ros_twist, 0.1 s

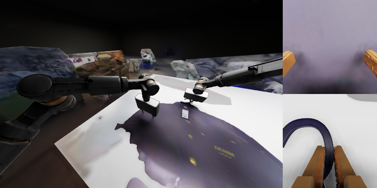R 739 -445 16, 43 -27 -86, -54 -84 -1, 8. L 564 -50 35, 19 -13 -97, -60 -80 -1, 72. Base. Camera 184 1 437, 85 -1 -53, -1 -100 1

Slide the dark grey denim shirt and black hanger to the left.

right_twist: {linear: {x: 0.000, y: 0.000, z: 0.000}, angular: {x: 0.00, y: 0.00, z: 0.00}}
right_gripper: {position: 0.003}
left_twist: {linear: {x: -0.049, y: -0.064, z: -0.036}, angular: {x: 0.03, y: 0.03, z: -0.08}}
left_gripper: {position: 0.072}
cmd_vel: {linear: {x: 0.000, y: 0.000}, angular: {z: 0.00}}
